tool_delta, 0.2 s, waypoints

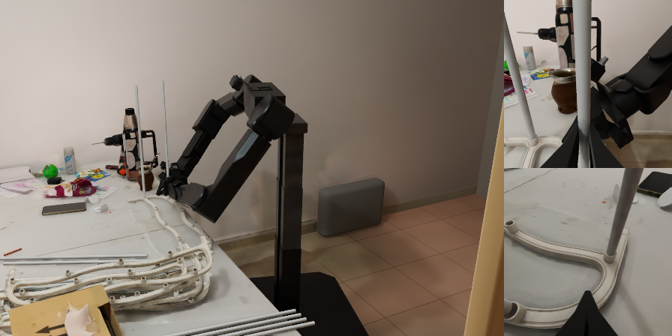R -409 885 2109, -59 45 -68, -76 -2 65, 0. L -353 803 2062, -46 -1 89, 89 0 46, 9. Base. Camera 910, 0 34 94, 100 0 0

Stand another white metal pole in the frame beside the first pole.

R493496498502497500500 L503504502499501500491 B500500500
